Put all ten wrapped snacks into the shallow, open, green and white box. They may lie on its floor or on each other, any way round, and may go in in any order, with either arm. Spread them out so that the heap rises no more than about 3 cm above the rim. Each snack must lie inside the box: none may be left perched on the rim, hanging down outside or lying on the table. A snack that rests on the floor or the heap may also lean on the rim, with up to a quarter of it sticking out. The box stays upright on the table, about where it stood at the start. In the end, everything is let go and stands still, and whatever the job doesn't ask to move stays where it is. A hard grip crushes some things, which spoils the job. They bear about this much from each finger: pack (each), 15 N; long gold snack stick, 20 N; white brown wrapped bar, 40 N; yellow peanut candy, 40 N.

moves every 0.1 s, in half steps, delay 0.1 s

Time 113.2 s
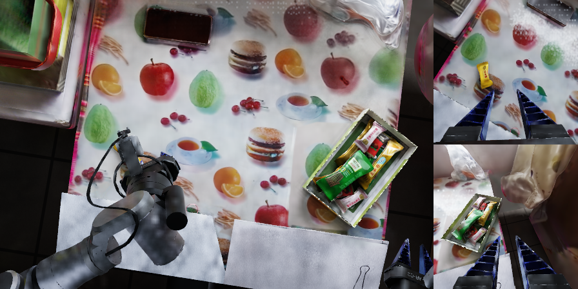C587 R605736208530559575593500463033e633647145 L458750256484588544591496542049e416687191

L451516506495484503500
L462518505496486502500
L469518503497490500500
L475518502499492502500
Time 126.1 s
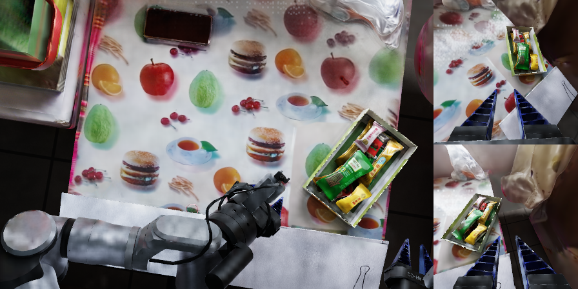C587 R605736208530559575593500463033e633647145 L531735236557574535568481429037e427673217

hold
hold
hold
hold
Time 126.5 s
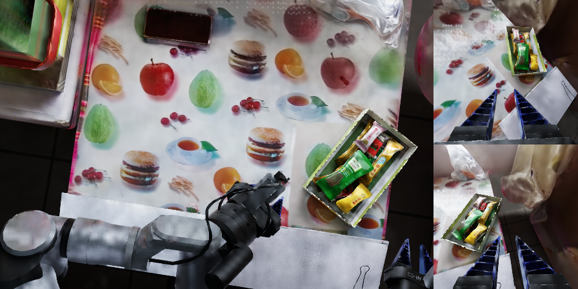C587 R605736208530559575593500463033e633647145 L531735236557574535567481429037e427673217

hold
hold
hold
hold
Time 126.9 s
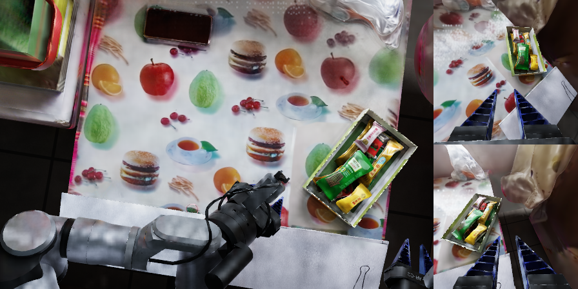C587 R605736208530559575593500463033e633647145 L531735236557574535567481429037e427673217

hold
hold
hold
hold
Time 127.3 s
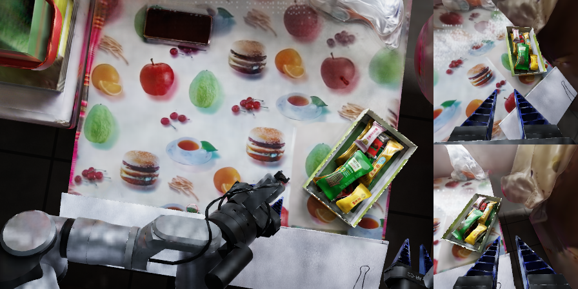C587 R605736208530559575593500463033e633647145 L531735236557574535567481429037e427673217

done
